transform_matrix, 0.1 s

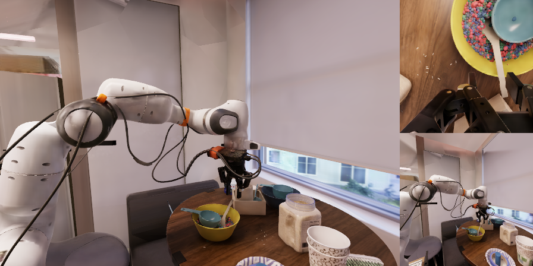R 616 25 136, -6 -2 -100, -39 92 0, 42. Camera 203 -564 437, 42 90 -10, 90 -43 -2
matrix: -0.918 -0.391 -0.065 0.616 -0.391 0.920 -0.022 0.025 0.068 0.005 -0.998 0.136; gripper: 0.042

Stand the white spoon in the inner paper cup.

matrix: -0.876 -0.470 -0.110 0.634 -0.464 0.883 -0.073 0.052 0.131 -0.013 -0.991 0.140
